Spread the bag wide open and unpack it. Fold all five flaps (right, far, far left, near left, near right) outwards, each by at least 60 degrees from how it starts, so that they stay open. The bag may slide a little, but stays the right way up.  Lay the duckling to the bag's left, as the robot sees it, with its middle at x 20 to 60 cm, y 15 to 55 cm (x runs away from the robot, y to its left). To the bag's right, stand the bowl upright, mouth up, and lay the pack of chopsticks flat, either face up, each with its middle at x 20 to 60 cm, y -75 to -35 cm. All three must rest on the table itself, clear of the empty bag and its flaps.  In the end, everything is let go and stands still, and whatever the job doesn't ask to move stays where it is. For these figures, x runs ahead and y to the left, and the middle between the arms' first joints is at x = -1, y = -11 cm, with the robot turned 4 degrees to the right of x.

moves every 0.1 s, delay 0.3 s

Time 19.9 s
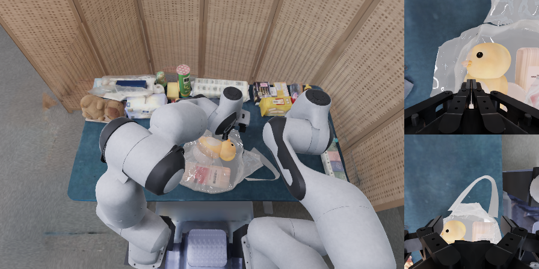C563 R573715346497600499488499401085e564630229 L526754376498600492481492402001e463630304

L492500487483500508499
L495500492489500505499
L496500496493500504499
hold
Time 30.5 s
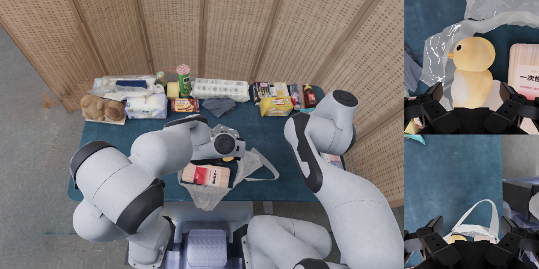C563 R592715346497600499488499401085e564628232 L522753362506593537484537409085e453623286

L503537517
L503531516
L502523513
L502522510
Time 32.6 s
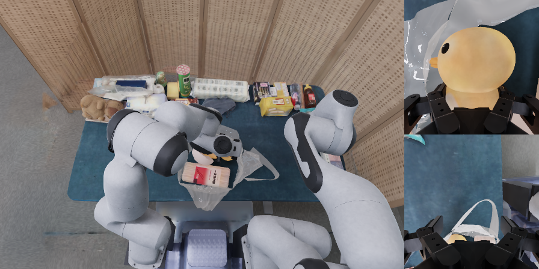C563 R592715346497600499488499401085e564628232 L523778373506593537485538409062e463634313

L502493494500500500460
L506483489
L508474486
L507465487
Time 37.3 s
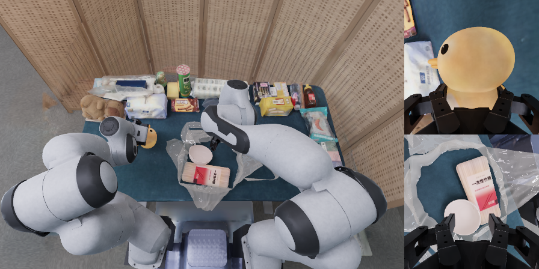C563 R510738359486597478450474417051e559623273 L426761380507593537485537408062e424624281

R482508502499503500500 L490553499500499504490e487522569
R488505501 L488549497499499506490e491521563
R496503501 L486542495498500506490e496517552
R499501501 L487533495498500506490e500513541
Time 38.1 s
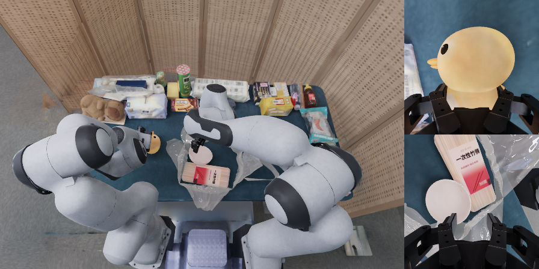C563 R495746359483595475446470422046e556625285 L425778380507593537485537408062e418631303

L497499502
L497499502
L497499502
L498500501
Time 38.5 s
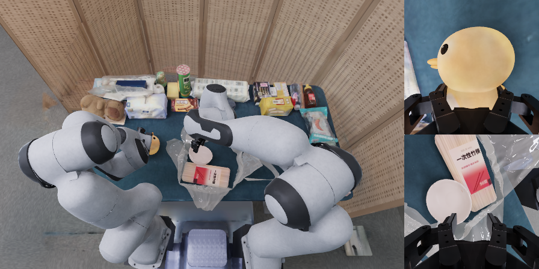C563 R496746360483595475446470422046e556625285 L425778380506593536485537408062e418631305

hold
hold
hold
hold
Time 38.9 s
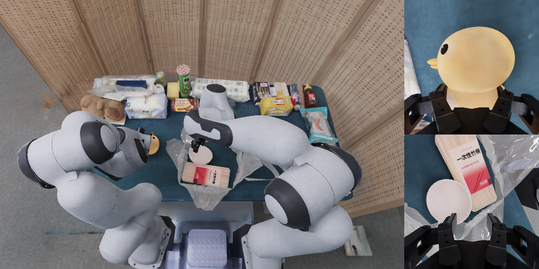C563 R496746360483595475446470422046e556625285 L424778381506593537485537408062e418631305

R498506498501500499500 L500499500500500500524
R497512497502500499500 L500499500500500500524
R493528493505500497500 L500499500500500500524
R491540491507499495500 L501498500500500500517
R491541491506499495500 L501489496500500500509
R493534494504499498500 L499481492
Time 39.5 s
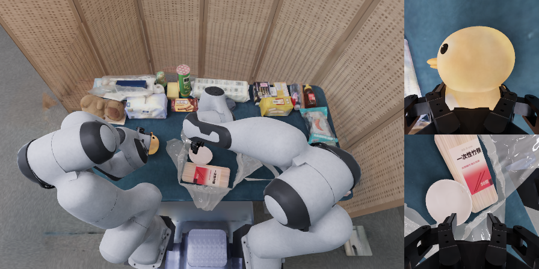C563 R495750358485597479445474421046e555626286 L424778381506593537485537408076e418631304

R497526499 L496467486
R498526497 L498459486
R497522497 L501446494e519484422
R498517499 L498432496e522486408
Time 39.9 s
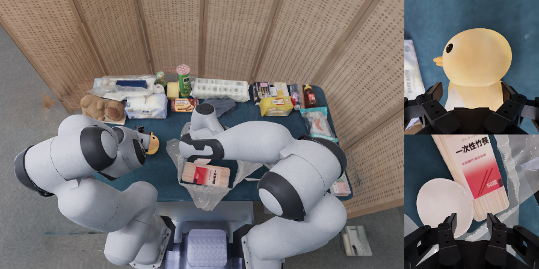C563 R492765355490598485445482418046e552628292 L423772379506593537485537409085e420628297

R498510500 L496422501e523490402
R498506499 L491413505499499504500e526493399
R499503500 L486418505499499507500e529495410
L482427503499498509500e530497423
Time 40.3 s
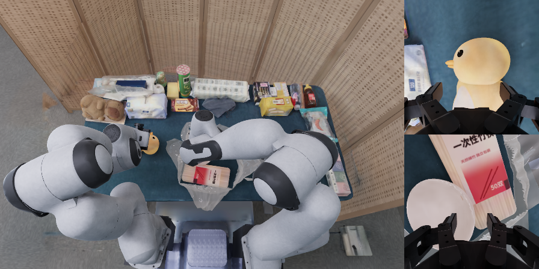C563 R491773354490598485445482418046e551630297 L427764379512592537486539409085e421626284

L482446499499498509500e528498444
L486467497499498507500e522499466
L495490496499499503500
L504506499
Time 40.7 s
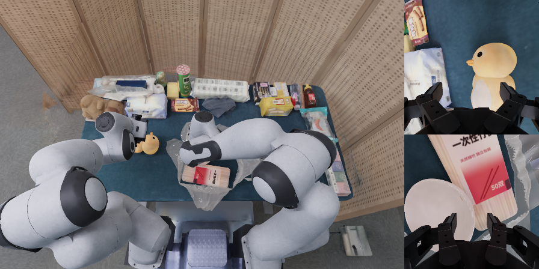C563 R491773354490598485445482418046e551631298 L425745382509592538485539409085e423625268

L502503501
hold
hold
hold
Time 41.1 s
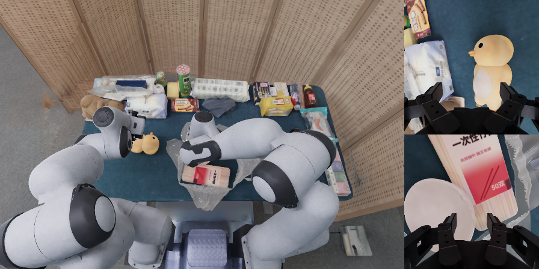C563 R491773354490598485445482418046e550631298 L424742381506593537485538409085e427625261

hold
hold
hold
hold
R500500500500500500460
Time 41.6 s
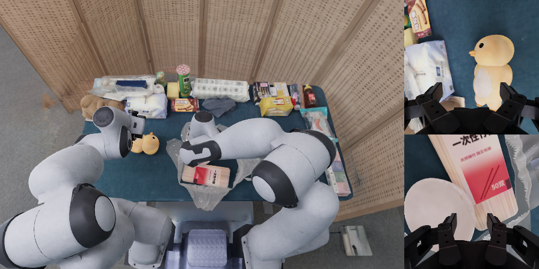C563 R491773354490598485445482418046e550631298 L424742381506593537485538409085e427625262

R500499500500500499460
R500499500500500499460
R500499500500500500467
R500500499500500500477
R500500499500500500487
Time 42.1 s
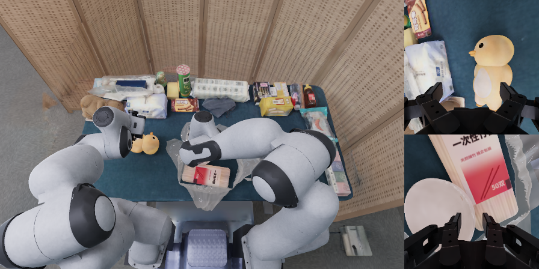C563 R491773354491598485445482418023e550631298 L424742381506593537485538409085e427625262

R500499500500500500494
R500499501500500500494
R501496499500500500494
R502493497
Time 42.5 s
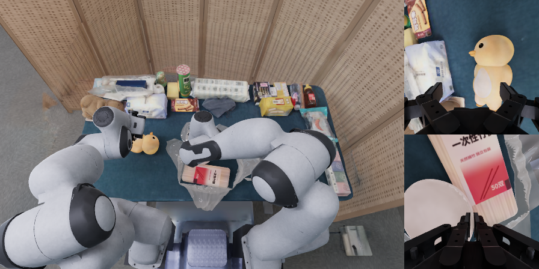C563 R491773354490598484445482418006e550631298 L424742381506593537485538409085e427625262

R504485492
R505479489
R505470489
R504465492
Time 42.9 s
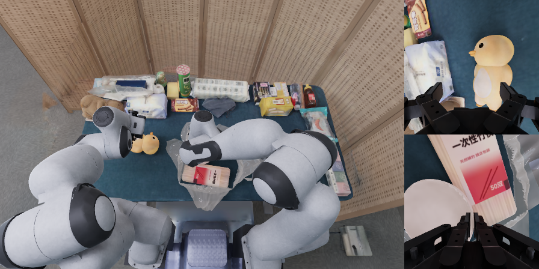C563 R491771353490598485445482418006e551629294 L424742381506593537485538409085e427625262

R503460495
R503458495
R502464497
R502471497
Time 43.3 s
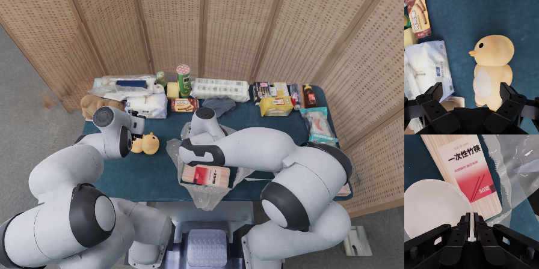C563 R493757350490598485445482418006e554625282 L424742381506593537485538409085e427625262

R501484498
R501489499
R501495499
R501498500
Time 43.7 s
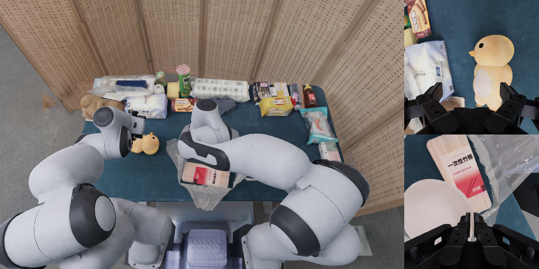C563 R493744349490598485445482418006e556623273 L424742381506593537485538409085e427625262

hold
hold
hold
R506497502501500500494
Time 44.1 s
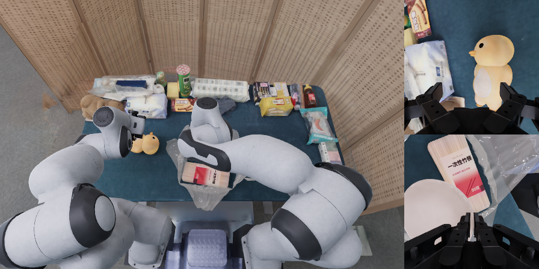C563 R493743349490598485445482418006e556623271 L424742381506593537485538409085e427625262

R511494505502500499494
R525485511504500497494
R535479516506500496494
R548478522508500496494
R554481524509500495494
R559491525508500495494 L506500499500500501500
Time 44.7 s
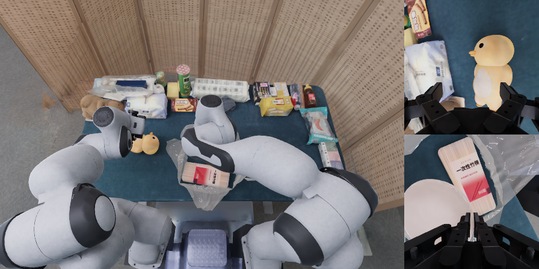C563 R502738353493599490445488418006e558622266 L424742381506593537485538409085e427625262

R558497528507500496494 L513499499499501502500
R561502529507500496494 L531497497499503504486
R561502530508499495494 L543496496499504506486
R560502529508499495494 L549495495499504506480
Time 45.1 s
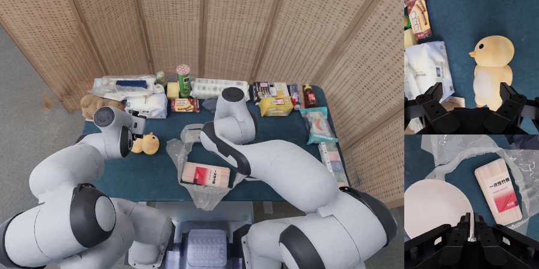C563 R526733364500600501444501417006e561622259 L427742381505593537484537409085e428624261

R560503529507500496494 L546495495499504507488
R559505529507500496494 L544494495499504507480
R558506529507499496494 L546494495499504507487
R548513525507499496494 L546494496499504506480
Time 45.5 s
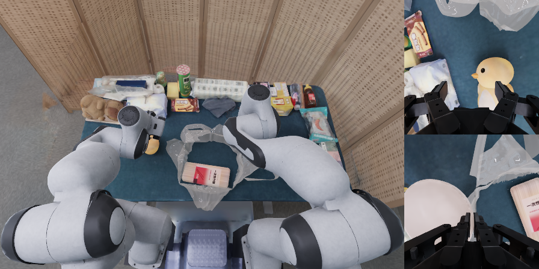C563 R552733376506599512444514418006e562622262 L446741379501593536474534410064e433624261

R542520522507500496494 L545495497499504506486
R530531517505500497494 L545496497499504507483
R523537513 L546496497499504507489
R512546508 L545496497500504507481
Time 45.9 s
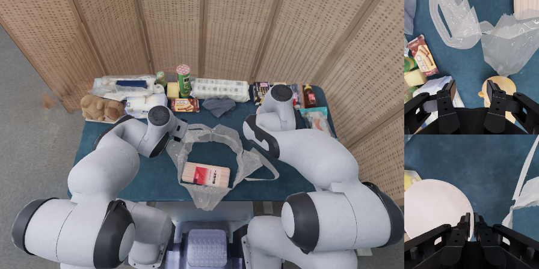C563 R574738386511597522446525419006e565622270 L466739377495594535464531412041e438623261

R507551506 L544498497500504507489
R502557503 L542503498499504507480
R501558503 L541506499499504507489
R500548503 L538511500499504507487
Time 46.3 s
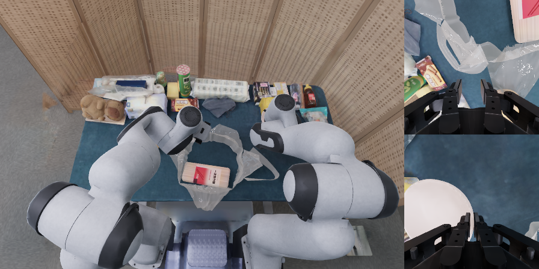C563 R580757389512597523446526420006e569626286 L486738375489593535455527415021e443623266

R499537504 L536515500500504507495
R500522503 L534522501500504507493
R500517502 L532526502500504508500
R500511501 L525523502500503507500
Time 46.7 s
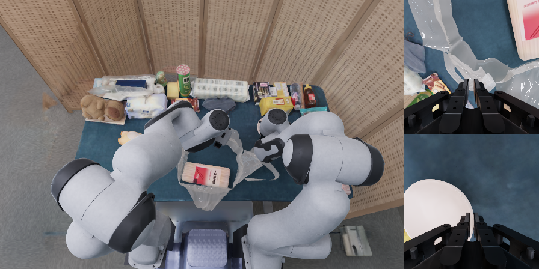C563 R580778389512596523446526420006e573632303 L503742374483593534447521418006e450623277

R499507502 L521517503500503505500
R499504501 L511508502501502503500
R499504501 L506505501
R499504500 L501501501501500501490
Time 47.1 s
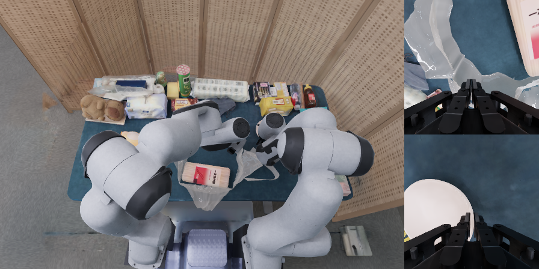C563 R581782389513596524446527420006e572635309 L515752374478591534440515421003e456625291

R499504500
R499503500 L499499501
R499503500
R499503500
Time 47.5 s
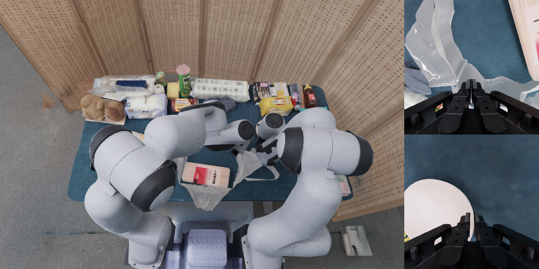C563 R581782389513596524446527420006e572636309 L517754374477591535439515422001e458626294

R499503500
R499503500
R499503500
R499503500499500501529 L498505502
R499503500499500501529 L497511504
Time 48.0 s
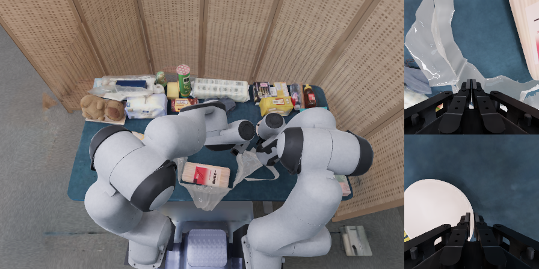C563 R581782389513596524446527420006e572636309 L517754374477591535439515422001e458626294

R499502500499500500528 L496521507
R500498501501500500518 L496525509
R499490498501500500509 L495527510
R499484495 L496526509
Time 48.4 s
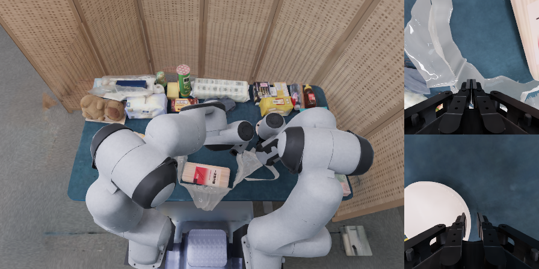C563 R580783389512597523446526420026e573636309 L515758375476591535439514422001e459627298

R495469492 L498515506
R492460491 L500504502
R489450491499498500500 L496493508
R488448493499497500500 L490491514
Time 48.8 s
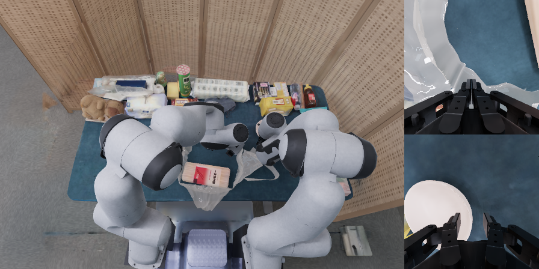C563 R580777389512596524446527420035e572632302 L513768379476591535440514422001e460630306

R486449493499497500507 L487489519
R485451492499498500507 L489487518
R482459486499498500509 L490487517
R478465482499497500500 L487488518
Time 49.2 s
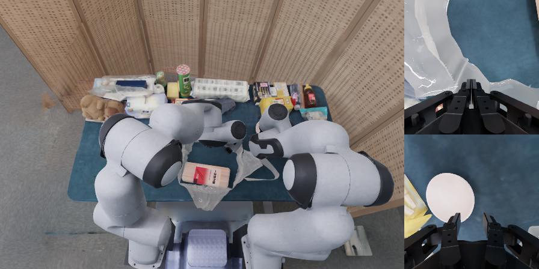C563 R575755387512596525449527419037e568625283 L510765384476590535440515422001e460630306

R473476474500496500510 L485495520
R470481470500494500507 L487500521
R466490462500493499512 L492504514
R463495459500494499507 L495504510
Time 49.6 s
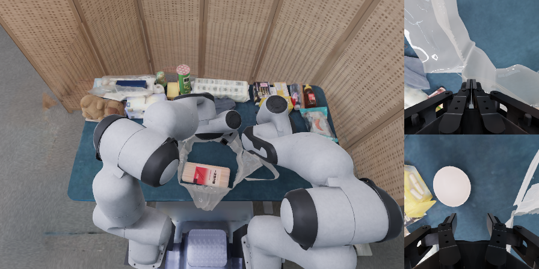C563 R566740380511596525452527416048e563622264 L505761392476590535440515422001e458630307

R461499456500494500513 L501496499497504499499
R461500456500494500507 L504490492494506499499
R462499456500494500512 L508480480488512497499
R478500474500497499507 L506483482490510498499
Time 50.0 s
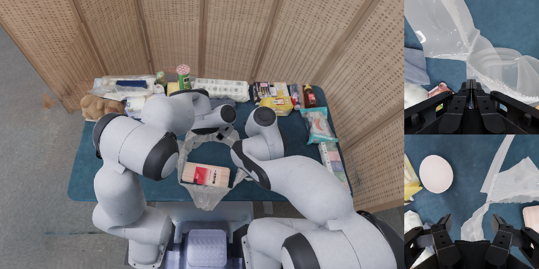C563 R550737364510596526462528412062e562624246 L503762396477591534438514423001e457630307

R478500473500496500506 L507480479487511496499
R488501486 L505488485490509498499
R475503474500496500508 L508490477486513495514
R471505471500495499507 L506494471483519495511
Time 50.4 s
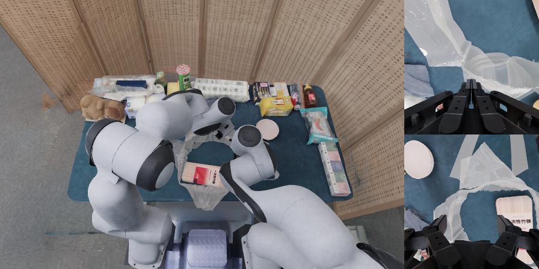C563 R539737352508596527468529410074e565628232 L506755389484596524427505432001e455627301

R461512469500495499509 L507504463478521493530
R464515474501496499500 L503508466479521494526
R468524487500497500500 L504513465479521494536
R467530494500497500500 L505514466478521494528
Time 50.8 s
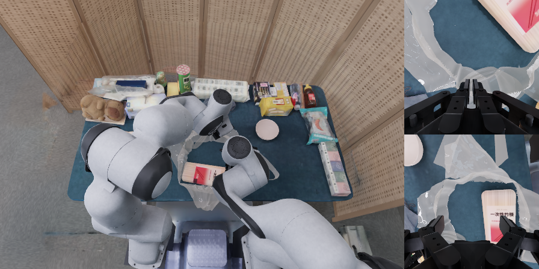C563 R525739340507596528475529408082e567629230 L509753378494600502412495452014e455626298

R469534500500497500500 L505513469479520494539
R473533503 L504514472479520494531
R483531503 L503518479482518495528
R490530502500499500500 L503522485483516496520
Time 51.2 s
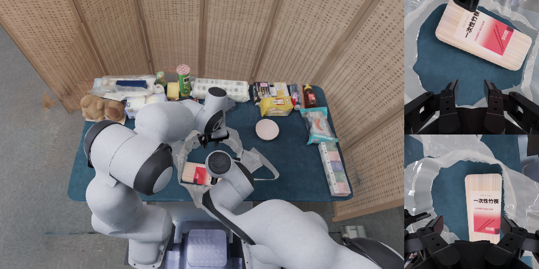C563 R512751336506596529480529406085e562627238 L510759363497596472402492484047e455628304

R497523501 L502522495488512496511
R499519501 L500519500491509497500
R500511501 L499511503495506498500
R499508501 L500506500496504500500
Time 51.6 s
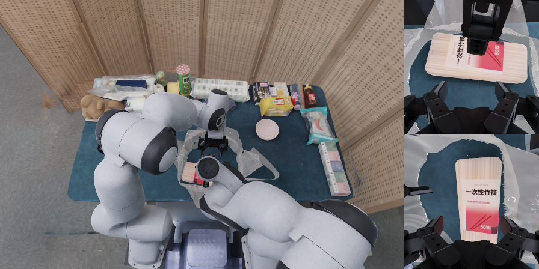C563 R507762337505596529481529406085e553624253 L511768355493586450400498510076e457634316

R499503500 L501502501
hold
hold
hold
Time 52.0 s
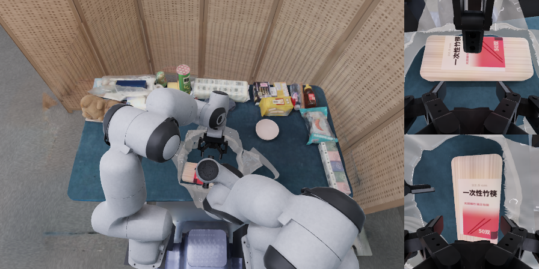C563 R507766337505596529481529406085e550624258 L511772356491584446401500516075e457638322

hold
R500504500 L498503499
R499507500 L498506498
R498512501500499500500 L497512498501499500500
R498515502 L497516498
R498516502 L498518499
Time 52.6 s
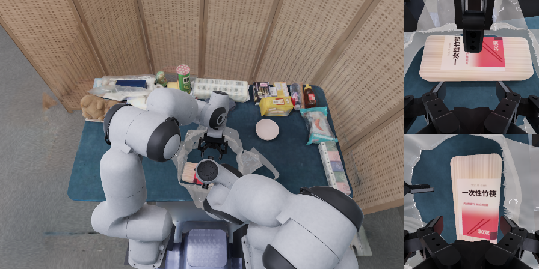C563 R507767337505596529481529406085e548624260 L510772356491584446401499516075e458639323

R499515501 L499516499500499499500
R499514500 L501515501
R499515500 L500515501
R500515501 L501515500
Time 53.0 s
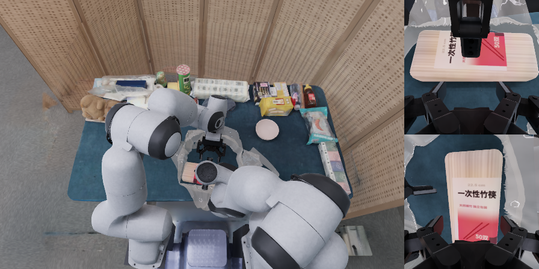C563 R506773337505596529482529406085e543625266 L509779355492584446401500515075e458641325

R500515501 L501515501
R500511500 L501511501
R500506501 L500507501
R500502502 L500503501
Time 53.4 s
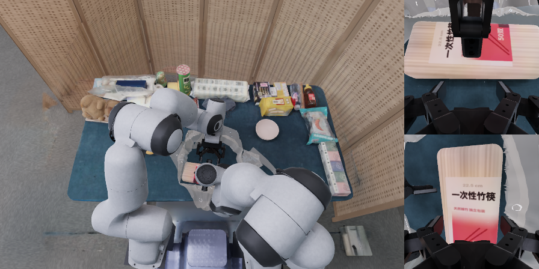C563 R506779337505596529482529406085e537628270 L509784355492584446401500514075e459643328

hold
hold
hold
hold
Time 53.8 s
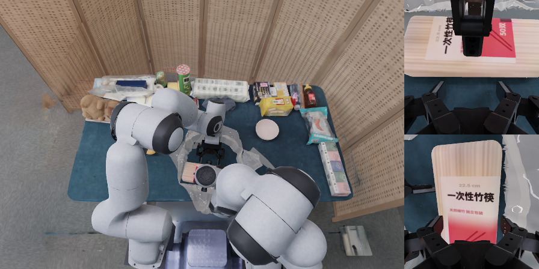C563 R506780337505596529482529406085e533629270 L509786355492584446401500514075e459645330

R502500506 L500501495
R502500511 L499500491
R503500514 L498500488
R502500513 L498498489
R502500510 L498498488
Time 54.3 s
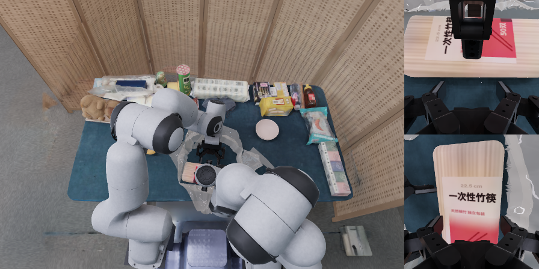C563 R506780339505596529482530406085e533629271 L509787354492584446401500514075e459644329

R502499510 L499498488
R504495510 L501495489
R505491511 L502491490
R510489512 L506489491497500501500
